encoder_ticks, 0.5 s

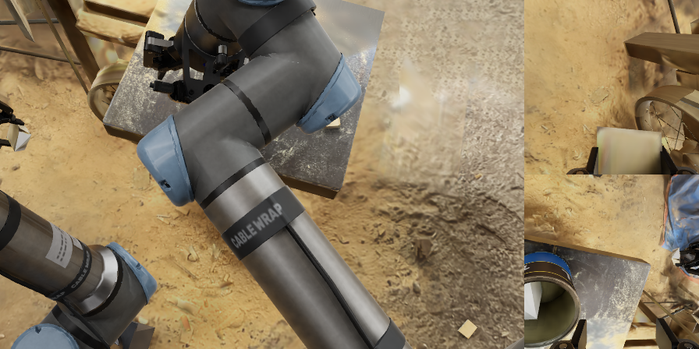R joints -36 -106 -69 -79 102 -138, 456 205 897, -2 34 -94, -23 91 34, 63. L joints -21 -116 -118 -52 66 2, 387 630 481, 28 -38 -88, 88 -26 39, 52. Camera 167 28 1586, 25 4 -97, 28 -96 4
1644,839,1266,1148,3211,481,63,1804,734,707,1453,2803,2068,52

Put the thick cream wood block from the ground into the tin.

1644,839,1266,1148,3211,481,62,1805,1018,641,1125,2749,1885,12
